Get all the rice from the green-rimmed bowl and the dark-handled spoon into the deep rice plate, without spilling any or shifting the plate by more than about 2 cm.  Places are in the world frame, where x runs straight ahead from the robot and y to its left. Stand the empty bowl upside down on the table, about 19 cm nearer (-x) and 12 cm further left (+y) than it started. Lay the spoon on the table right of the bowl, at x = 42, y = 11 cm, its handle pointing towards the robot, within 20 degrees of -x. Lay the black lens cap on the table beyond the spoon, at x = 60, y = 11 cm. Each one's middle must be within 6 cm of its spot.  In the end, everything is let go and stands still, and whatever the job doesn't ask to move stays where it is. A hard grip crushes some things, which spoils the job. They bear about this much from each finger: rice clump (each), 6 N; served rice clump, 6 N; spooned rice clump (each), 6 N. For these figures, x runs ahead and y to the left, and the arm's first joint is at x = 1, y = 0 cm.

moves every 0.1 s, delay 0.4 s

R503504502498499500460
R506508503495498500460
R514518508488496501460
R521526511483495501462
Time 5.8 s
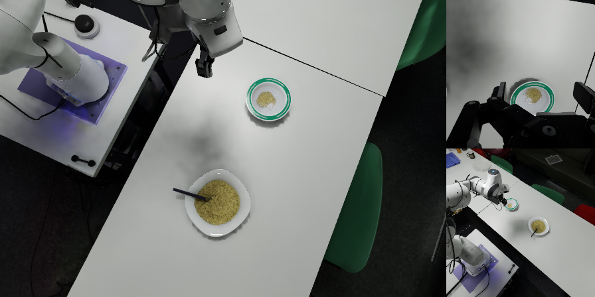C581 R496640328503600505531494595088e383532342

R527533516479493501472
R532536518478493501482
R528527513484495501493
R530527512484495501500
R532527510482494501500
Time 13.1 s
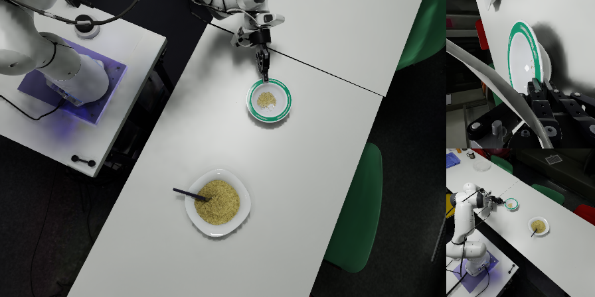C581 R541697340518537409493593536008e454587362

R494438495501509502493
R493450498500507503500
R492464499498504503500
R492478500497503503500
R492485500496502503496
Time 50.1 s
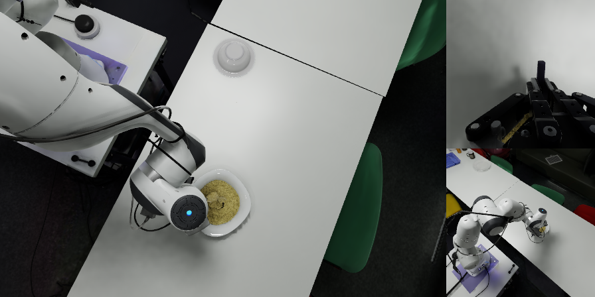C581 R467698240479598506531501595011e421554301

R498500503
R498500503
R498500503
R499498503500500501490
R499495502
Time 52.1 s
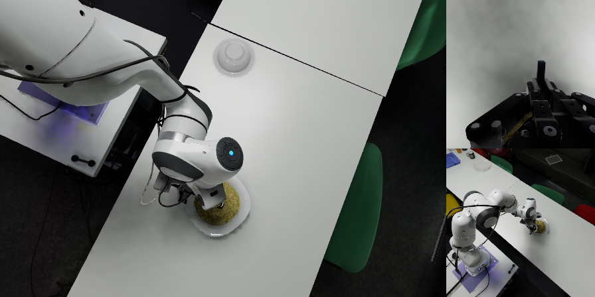C581 R467687244455586476523538590010e426551313

R512488492473493514490
R514484491473493515490
R517481490473492515490
R520479490474491516490
R521477490474491516490
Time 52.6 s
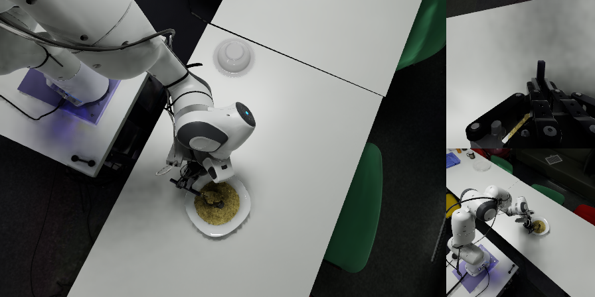C581 R466685247444567451509564577010e433554320

R521481490480493511490
R520485489485495506490
R519487488490497503490
R518486488492498501490
R517486489493498500490
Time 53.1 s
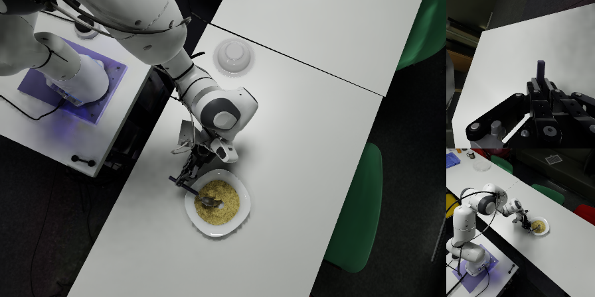C581 R466682248439542433490580560010e441560327

R517487491494498500490
R515490494495498500490
R510495497496498500490
R505499499
hold
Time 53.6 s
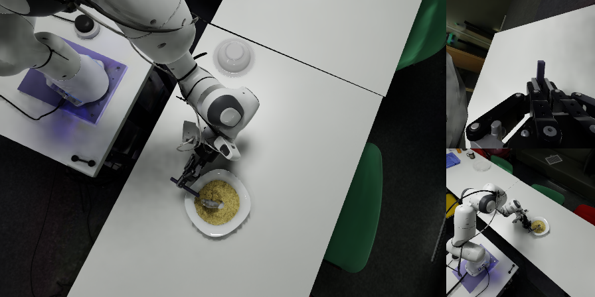C581 R468680246439533428485584552010e444563329

hold
hold
hold
hold
hold
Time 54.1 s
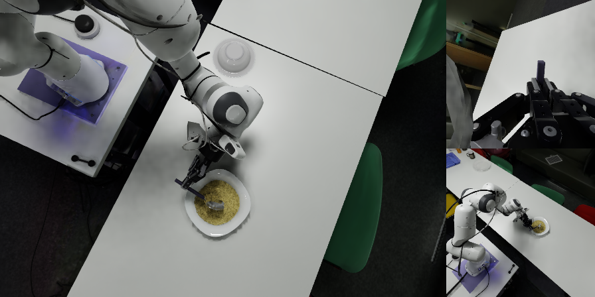C581 R471678245440530426483586548010e445565331

hold
R500499506502501499490
R500498511504501497490
R500495526507501493490
R499493541511502489490
R497494539511501489490
R494495544513501487490
R492497548514502485490
R491499548514502485490
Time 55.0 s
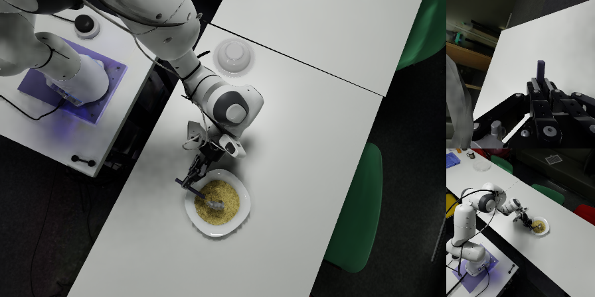C581 R472678247440532426485586549010e444563331

R491503551516502484490
R492507554518502482490
R491508545515502485490
R491510545515502484490
R492514546517503482490
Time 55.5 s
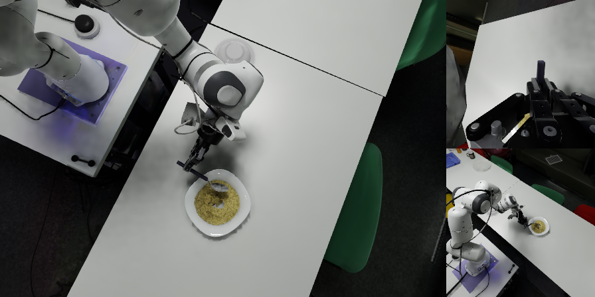C581 R473677261446549432498580560010e435554332

R492512538514503485490
R492512540515503484490
R493514544517503483490
R493511538514502485490
R493510540515502484490
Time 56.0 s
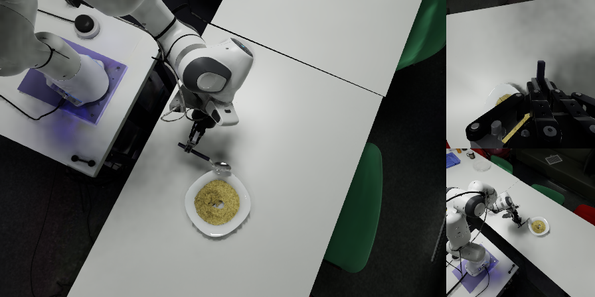C581 R473680275455567441511569571010e426546333

R494511544516503483490
R494509537514503486490
R493509540514503485490
R495510543516503483490
R495508536513503485490
